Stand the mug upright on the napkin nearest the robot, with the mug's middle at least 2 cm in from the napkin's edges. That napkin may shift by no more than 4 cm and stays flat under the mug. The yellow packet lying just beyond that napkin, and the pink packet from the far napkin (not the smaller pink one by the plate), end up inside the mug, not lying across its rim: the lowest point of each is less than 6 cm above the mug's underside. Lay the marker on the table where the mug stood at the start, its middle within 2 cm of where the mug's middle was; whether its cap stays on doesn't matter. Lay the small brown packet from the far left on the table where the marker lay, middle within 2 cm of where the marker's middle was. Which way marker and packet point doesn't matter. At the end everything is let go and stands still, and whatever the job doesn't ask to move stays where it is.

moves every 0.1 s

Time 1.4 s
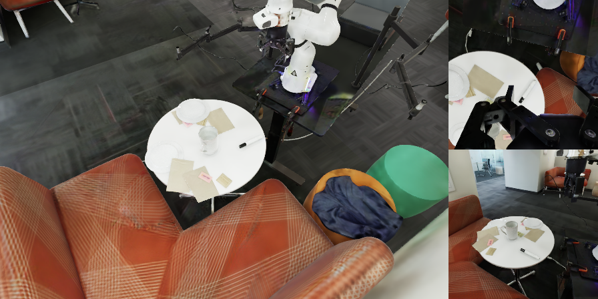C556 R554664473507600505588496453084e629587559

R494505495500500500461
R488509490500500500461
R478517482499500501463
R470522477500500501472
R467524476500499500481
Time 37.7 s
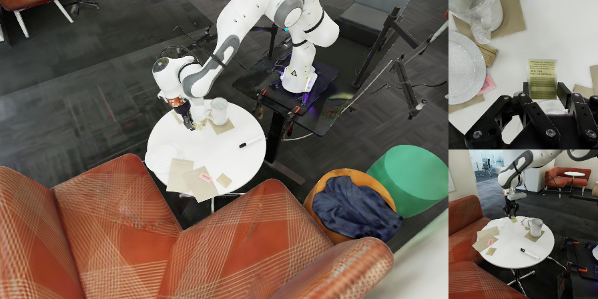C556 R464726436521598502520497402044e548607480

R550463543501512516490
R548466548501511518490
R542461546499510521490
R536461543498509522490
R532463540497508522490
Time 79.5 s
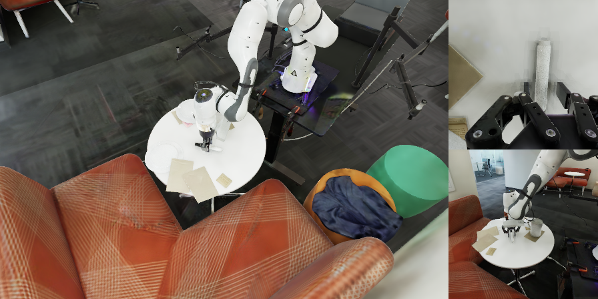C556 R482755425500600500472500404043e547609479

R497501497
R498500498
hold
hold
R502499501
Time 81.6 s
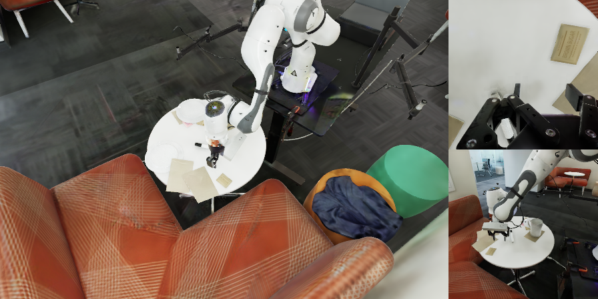C556 R495746397501600499448500415067e556609469

R509508470501512502500
R508507471501512501500
R507507473501511501500
R503505481501509501500
R501505485501508502500
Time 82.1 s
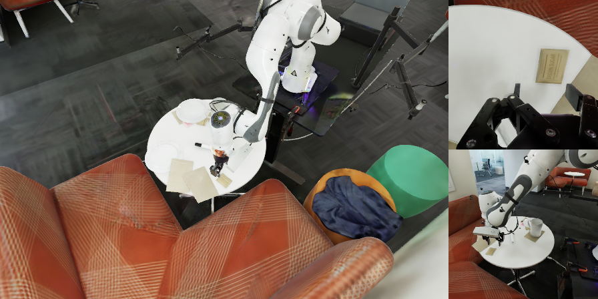C556 R500748387502600499440500420067e558613464

R500505488501507502500
R500504489502507502500
R501504489502506501500
R501503490501506501500
R500503491501506501500
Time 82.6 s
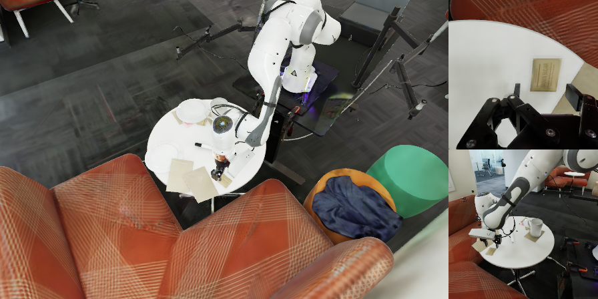C556 R502749383502600499436501423067e559616462

R500503492501506502500
R500503493501505502500
R500503495501504502500
R499503497501504501500
R497502500501504501500
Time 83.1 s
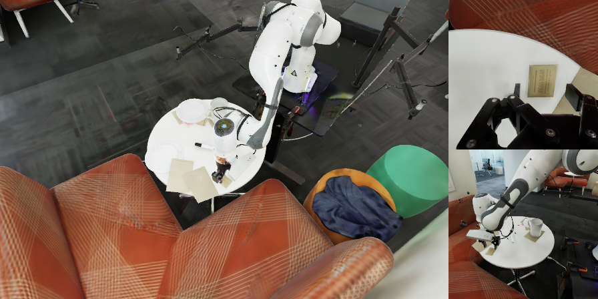C556 R503749380501600499435500424067e560617460

R496502501501503501500
R497501501501503502500
R497501501501503502500
R498501501501502501500
hold
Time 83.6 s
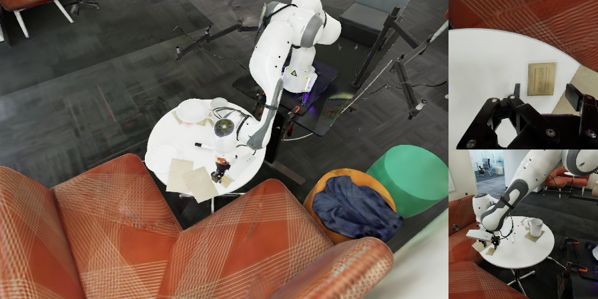C556 R502749381501600500433500426067e560618460

hold
hold
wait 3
R501507499
R501513499
R501515498
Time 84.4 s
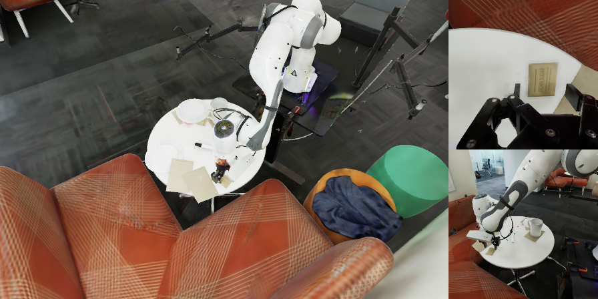C556 R502751381501600501433501426067e560619459

R500516498
R499514497
R499512496
R498511496
R498510495
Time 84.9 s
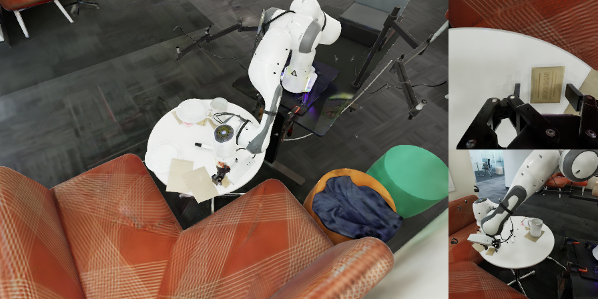C556 R503755381502600502433503426067e560622458

R498508495
R498507495
R497507495
R497506496498500502500
R497504496498500502500
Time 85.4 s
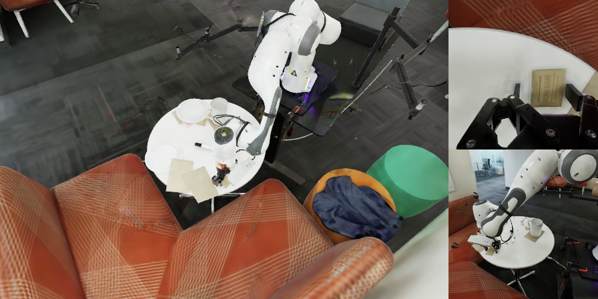C556 R503758381502600502433503426067e559624457

R497503496498500502500
R497502496497500502500
R497501496497500502500
R498501497
R499501499
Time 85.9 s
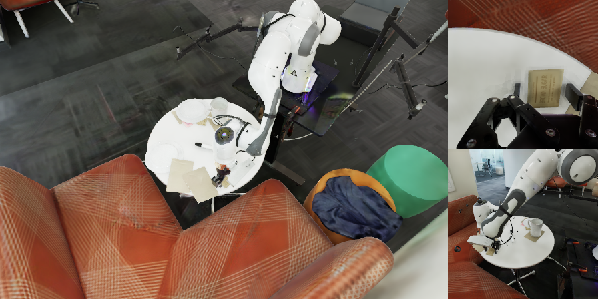C556 R502758380500600501433501426067e559624457

hold
R501501501500500500460
R502500502500500500460
R502499502500500500460
R502502503500500500460
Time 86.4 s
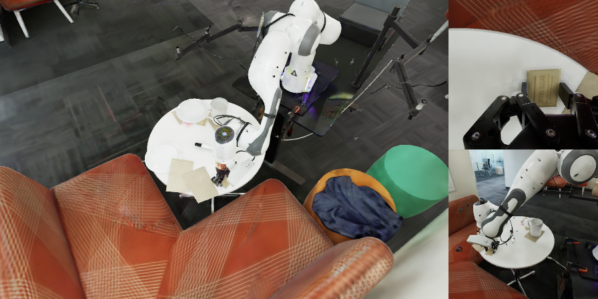C556 R501758379500600500433499426048e559624457

R503500504501500499460
R503500504501500499460
R503500504501500499460
R503500504
R503500504
R503500504
R503500504
R503500504
R503500504
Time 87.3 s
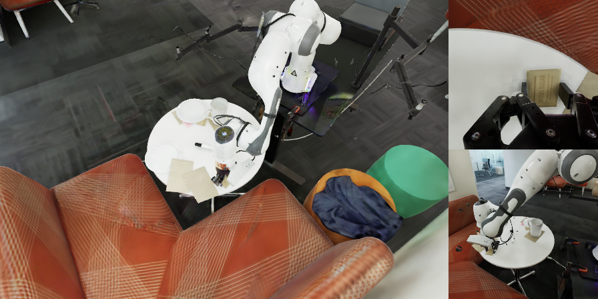C556 R502758380500600500432500426048e559624457

R503500503
R502500502
R502500502
R501500501
hold
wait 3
